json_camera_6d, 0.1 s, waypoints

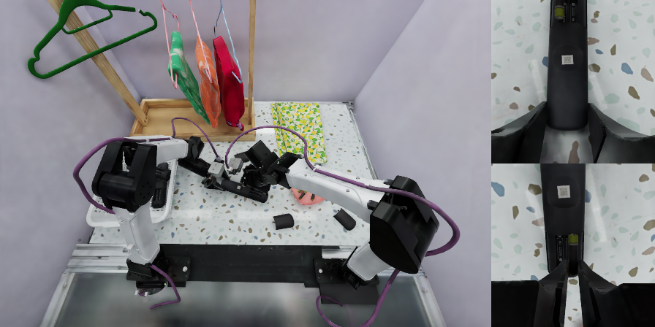R 41 90 682, -39 28 88, 30 -86 41, 9. L -82 81 731, 85 46 26, -31 83 -46, 46. Camera 703, 0 -47 -88
{"right": {"position": [0.041, 0.090, 0.682], "rotation": [-0.870, -0.426, -0.247, 0.304, -0.859, 0.413], "gripper": 0.009}, "left": {"position": [-0.082, 0.081, 0.731], "rotation": [0.429, -0.313, -0.847, -0.308, 0.831, -0.463], "gripper": 0.046}}

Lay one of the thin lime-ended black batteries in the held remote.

{"right": {"position": [0.048, 0.097, 0.684], "rotation": [-0.865, -0.452, -0.217, 0.331, -0.841, 0.428], "gripper": 0.000}, "left": {"position": [-0.082, 0.080, 0.731], "rotation": [0.434, -0.312, -0.845, -0.309, 0.829, -0.465], "gripper": 0.000}}
